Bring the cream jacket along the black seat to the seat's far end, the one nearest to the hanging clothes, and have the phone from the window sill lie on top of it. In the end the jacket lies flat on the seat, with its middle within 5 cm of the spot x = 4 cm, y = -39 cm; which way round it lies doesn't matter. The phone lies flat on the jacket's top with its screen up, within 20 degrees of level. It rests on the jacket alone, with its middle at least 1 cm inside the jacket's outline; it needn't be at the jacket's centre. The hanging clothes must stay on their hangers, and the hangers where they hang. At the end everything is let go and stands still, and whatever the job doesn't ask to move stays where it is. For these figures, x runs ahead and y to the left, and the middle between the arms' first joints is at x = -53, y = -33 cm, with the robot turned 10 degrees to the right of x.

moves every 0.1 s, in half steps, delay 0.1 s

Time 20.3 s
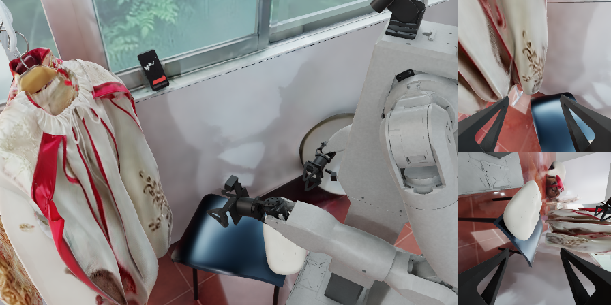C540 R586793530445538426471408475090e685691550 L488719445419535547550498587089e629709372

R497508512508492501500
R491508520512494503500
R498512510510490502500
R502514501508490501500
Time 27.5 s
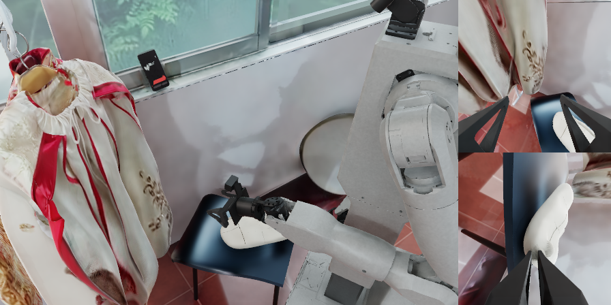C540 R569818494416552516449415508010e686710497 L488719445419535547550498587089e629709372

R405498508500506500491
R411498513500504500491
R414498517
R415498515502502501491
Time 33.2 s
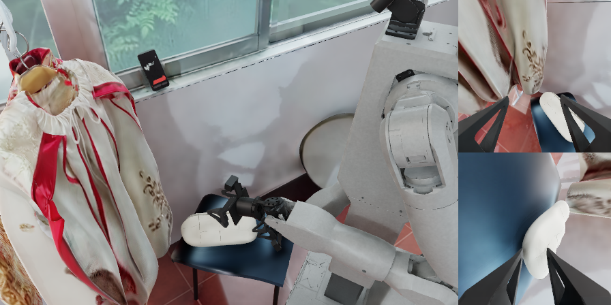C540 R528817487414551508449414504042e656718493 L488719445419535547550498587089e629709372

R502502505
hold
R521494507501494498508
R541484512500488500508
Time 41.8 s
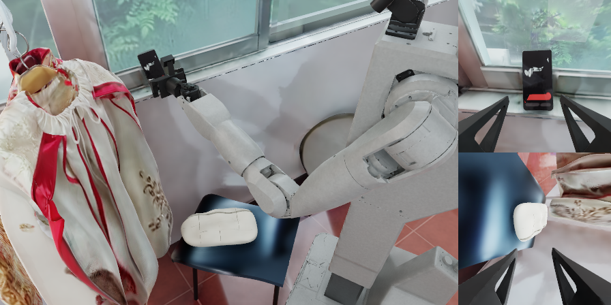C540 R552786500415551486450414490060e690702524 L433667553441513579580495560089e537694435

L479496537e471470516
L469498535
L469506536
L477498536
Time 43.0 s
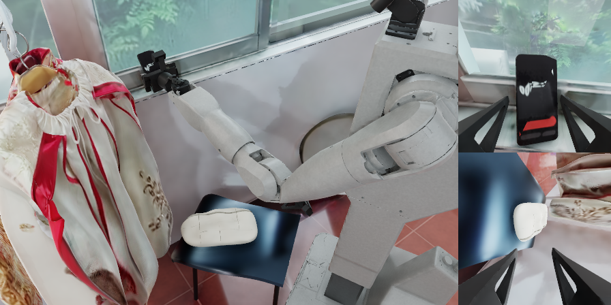C540 R552786500415551486450414490060e690702524 L426665561441510580580493560089e532687442

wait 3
L505500502
L511500505
L507500505497494501500
L501500507494486504500
L502504510494484504500e498496505
L503506512494484504500e495494502
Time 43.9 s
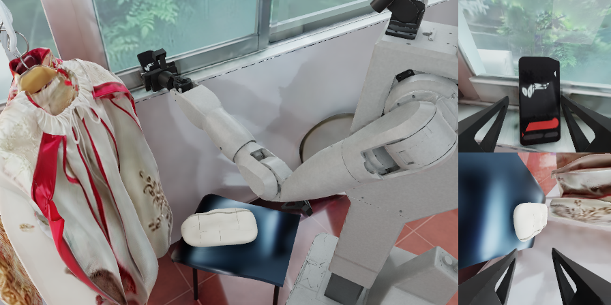C540 R552786500415551486450414490060e690702524 L426664560433510574574497567089e533687443

L504510511495494502500
hold
L493494497
L495496498
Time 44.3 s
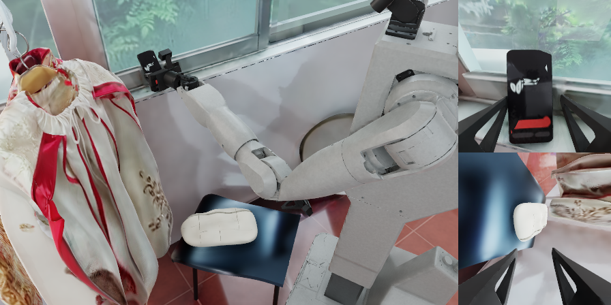C540 R552786500415551486450414490060e690702524 L428667563432512572573499569089e533687443

L495496496
L497498497
hold
hold
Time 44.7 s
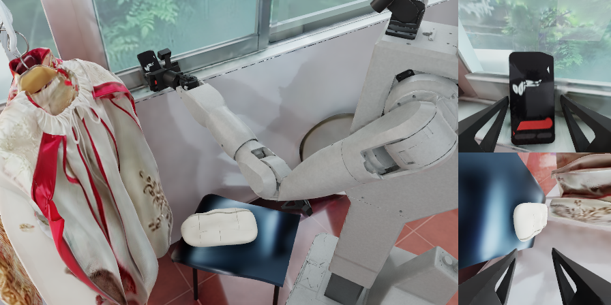C540 R552786500415551486450414490060e690702524 L427666563432512572573499569089e533686443

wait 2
L498500499499496502500
L495500498498492504500
L499500502499496502492
L501502503500498500492
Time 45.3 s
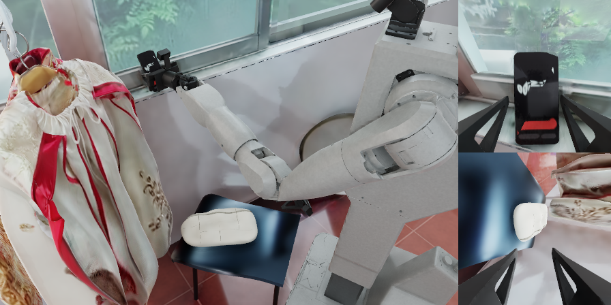C540 R552786500415551486450414490060e690702524 L426666561429512570570501571085e533686443

L505500504500500500485
L503500503500500500485e495498496
L501500503500500500485
L500498500499500502488
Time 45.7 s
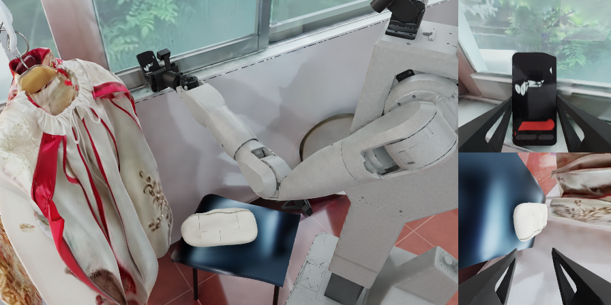C540 R552786500415551486450414490060e690702524 L426666562429512570570500571072e533686443

L500498500499500502492
L500498500500500500492
L505484493500500500492
L513470486
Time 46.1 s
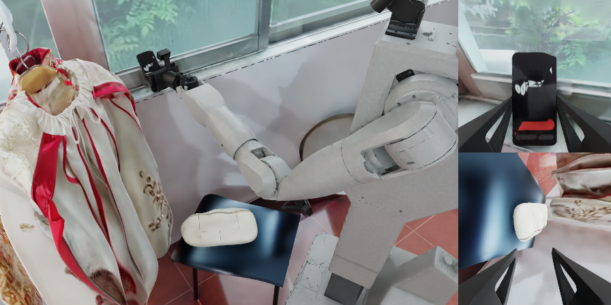C540 R552786500415551486450414490060e690702524 L426666561429512570570500571072e532687442

L520454474
L527440473
L518460484
L505482493e490500487
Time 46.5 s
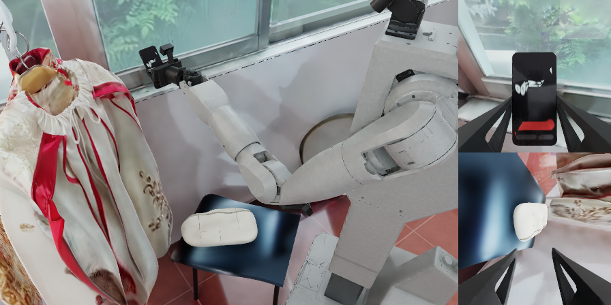C540 R552786500415551486450414490060e690702524 L431658558430512570571501571072e532688439

L499496497e491498490
L494496493
L501492498
L504490502
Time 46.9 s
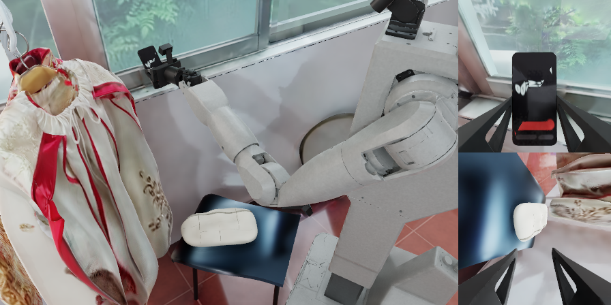C540 R552786500415551486450414490060e690702524 L429659556429513569570501571072e531688438

L505492504
L501494503
L502496501
hold
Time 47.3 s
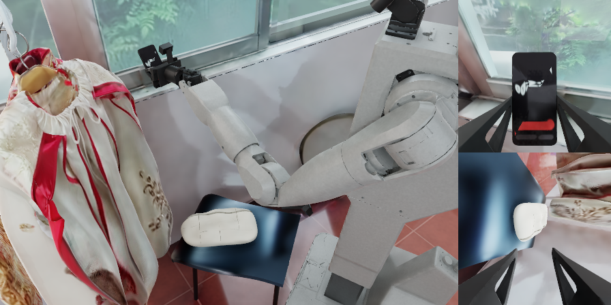C540 R552786500415551486450414490060e690702524 L430659556429513569570501571072e531688438

hold
hold
hold
L515506476498500499490
L534510452496500498490
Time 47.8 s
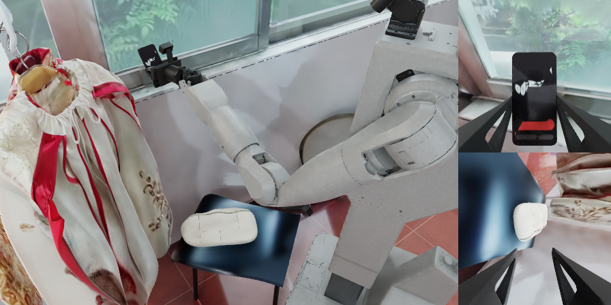C540 R552786500415551486450414490060e690702524 L431657556429512570570501571072e532690436

L531512455
L527532449495500496490
L530540441494500493490
L538528434495500496490
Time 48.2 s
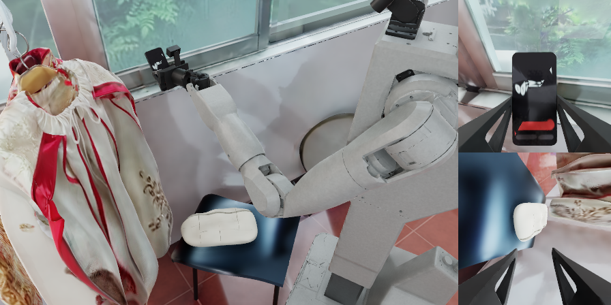C540 R552786500415551486450414490060e690702524 L439660547430515570571501570072e536695429

L526526452
L524528456497500497490
L530532448497500497490
L539536441497502497490
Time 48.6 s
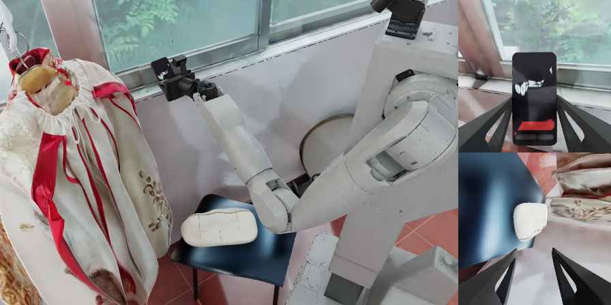C540 R552786500415551486450414490060e690702524 L445662538431516570571502570072e540701421

L524534456
L521548457493500495490
L530552457493500495490
L538544449
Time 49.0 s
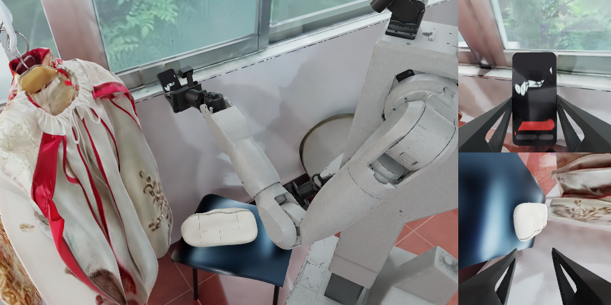C540 R552786500415551486450414490060e690702524 L452670530432520570572502569072e545706411

L525538463e518514449
L519548462492500494490e509510449
L522554460486502492490
L532558457487504490490
